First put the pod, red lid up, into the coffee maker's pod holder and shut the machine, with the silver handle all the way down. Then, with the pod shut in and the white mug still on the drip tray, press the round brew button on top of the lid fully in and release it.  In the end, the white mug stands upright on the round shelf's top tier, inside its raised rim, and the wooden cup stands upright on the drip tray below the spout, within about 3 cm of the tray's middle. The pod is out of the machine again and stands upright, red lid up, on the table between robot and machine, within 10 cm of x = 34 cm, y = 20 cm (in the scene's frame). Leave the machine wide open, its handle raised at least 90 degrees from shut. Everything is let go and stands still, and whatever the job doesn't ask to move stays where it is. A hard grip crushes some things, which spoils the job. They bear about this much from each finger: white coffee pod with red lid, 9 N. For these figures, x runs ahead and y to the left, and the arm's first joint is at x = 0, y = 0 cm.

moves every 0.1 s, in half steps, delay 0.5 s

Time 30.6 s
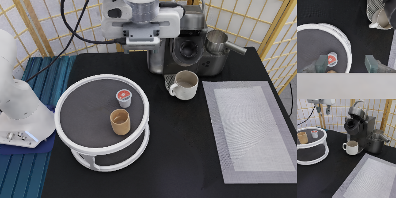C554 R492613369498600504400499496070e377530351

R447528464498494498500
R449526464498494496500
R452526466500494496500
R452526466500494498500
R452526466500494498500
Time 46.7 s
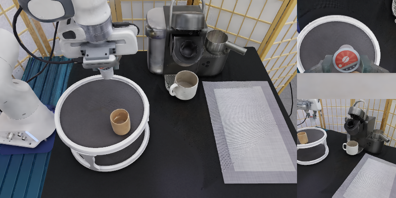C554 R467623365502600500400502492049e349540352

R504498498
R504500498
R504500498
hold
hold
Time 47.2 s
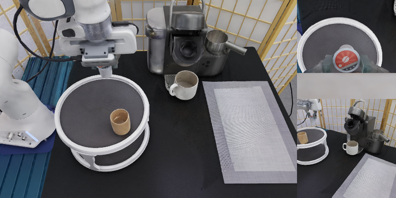C554 R466623367500600500400500494049e350540351

hold
hold
hold
R526490501504500500500
R555482504510500499500
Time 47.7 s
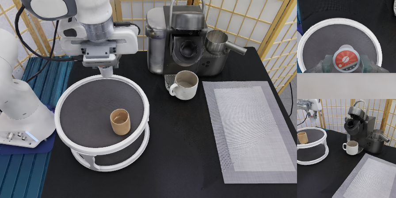C554 R467623366499600501400499494049e351539351

R582476508516500500500
R578482509516500500500
R586486514520500502500
R593486517522498501500
R601482520524498501500
R583486516520498500500
R586488516520498500500
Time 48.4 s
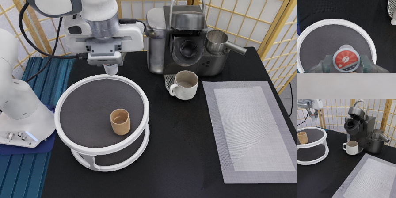C554 R472619366500600504400500495049e356537350

R591490517522498497500
R599488520524498497500
R583490516518498498500
R586496516518498498500
R591498517518498498500
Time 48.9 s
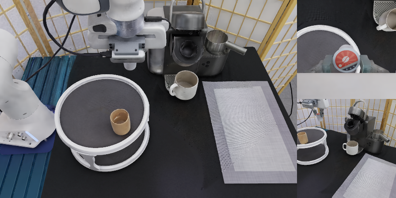C554 R488616368498599514400498497049e373531350

R601498518520498498500
R582498512516498496500
R586502512516498496500
R590504515516498498500
R599502516518498498500
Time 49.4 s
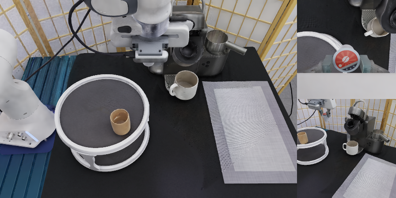C554 R502614370498597524400498497049e388529351

R582502514514498498500
R585504516514498498500
R585504520516498498500
R581502523516496498500
R564506531514496498500
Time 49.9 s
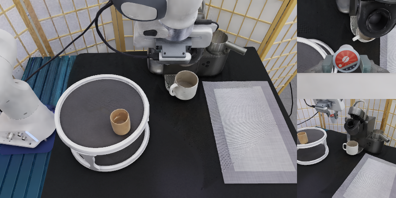C554 R517615372498595531400499498049e402529353

R545508537512496497500
R527508539510498497500
R515504539508498497500
R510500533507498495500
R510498529507500495500
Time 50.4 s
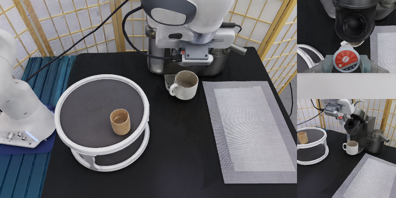C554 R531617375498593535400498499049e415532355

R509498525507502493500
R511500523507502493500
R509502523505504493500
R509504523505504495500
R508502517505504495500
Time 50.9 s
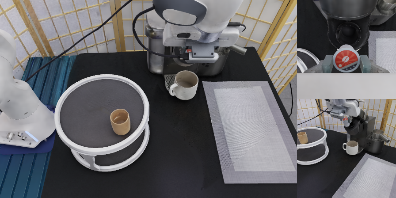C554 R533620381496593537400497496049e420534357

R508500513505504495500
R509498507505506495500
R509496507505506495500
R509496505507506495500
R505496505505504495500
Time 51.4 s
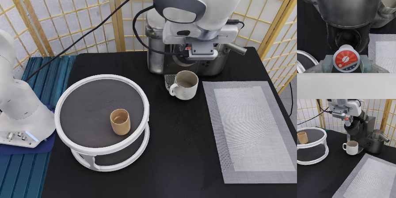C554 R533621384496593537400497495049e421534357

hold
hold
R496502497
R495502495
R495500495
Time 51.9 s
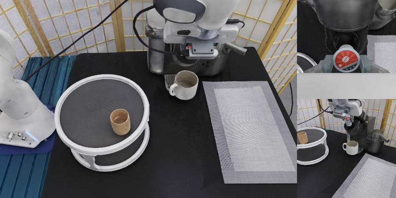C554 R535620386498592539400499497049e421534357

R496498498
R496496500
R496496500
R496496500
R496496498
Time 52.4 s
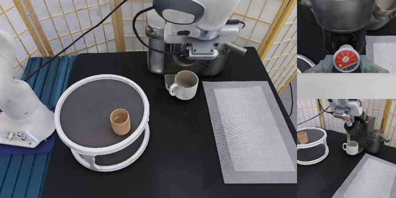C554 R535621386499592539400499498049e421534357

R496496498
R496496498
R496496498
R496496498
hold
hold
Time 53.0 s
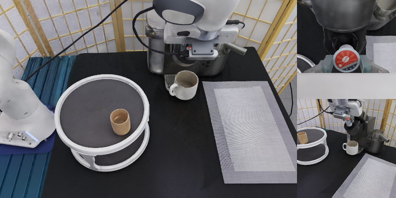C554 R535621386499592539400500498049e421534357

hold
hold
hold
hold
R503502508
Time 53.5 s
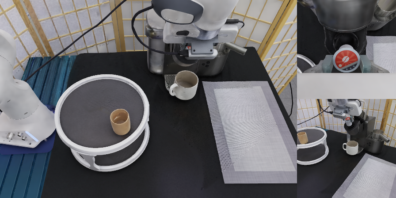C554 R534620386499592539400500497049e420534357

R502504516
R503504526
R502506532
R502508536
R504510536
R506516530
R507522525
R506530519
R508534515
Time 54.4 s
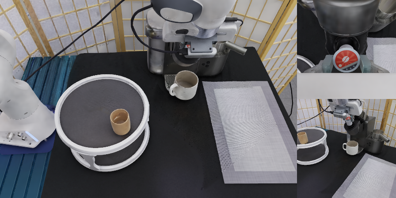C554 R534620388499592540400500496049e420534357

R508534513
R510528513
R512528515
R512528515
R512532515
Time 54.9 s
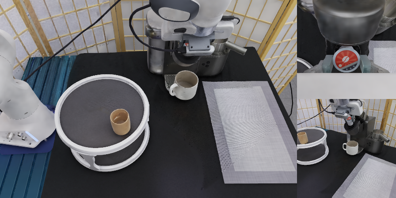C554 R533622391499592540400501496049e420534358

R510534513
R510530513
R509526511
R509522511
R509518511
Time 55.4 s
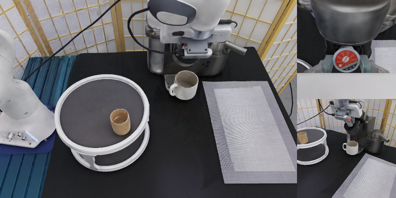C554 R533625391500592540400501497049e420534358

R509516509
R509510507
R508502503
R508496501
R508494501
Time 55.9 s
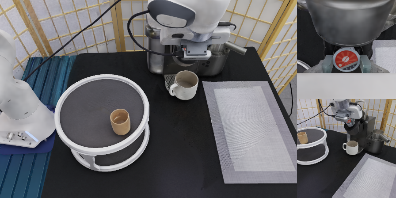C554 R533628392499592540400501497049e422534359

R506494499
R504496500
R500496498
hold
hold
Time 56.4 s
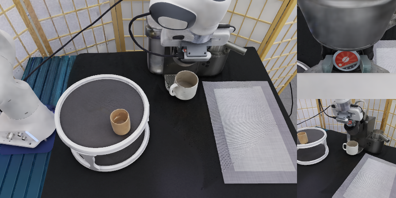C554 R534629393499592539400500497049e423535359

hold
hold
hold
hold
hold
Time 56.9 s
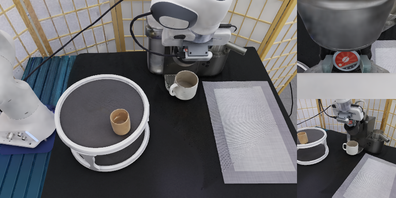C554 R534629393499592539400500497049e423535359

R498500500500500500515
R498500500500500500515
R498500500500500500508
hold
hold
hold
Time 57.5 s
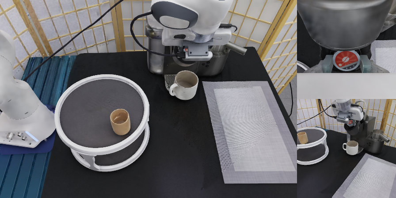C554 R534629393499592540400500498052e423535359

R498476482
R498452464
R497416460502500500494
R495386462502500500494
R490366499504498500480
R488360534506498497483
R488368564504498498477
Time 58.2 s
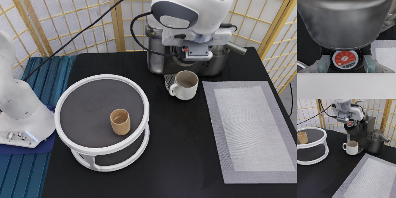C554 R535628392498592540400499498063e423535359

R488380584502498498484
R489412590494494497480
R493438590485492496487
R494458583479490494494
R498472581475488495492
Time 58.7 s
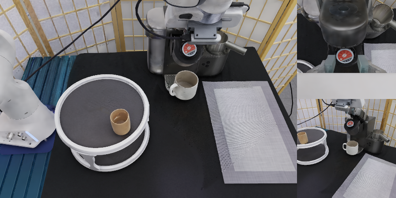C554 R535605394498589545400499497033e419533358

R504480582473486493492
R510486583471486493500
R515494561479490494500
R518506562481492496500
R518516564481492496500
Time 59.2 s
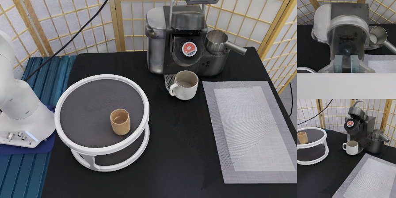C554 R532591412498592539400501493008e417533361

R515522577479490496500
R514518563483492496500
R513530561485492496500
R515542555485494496500
R515550526492496497500
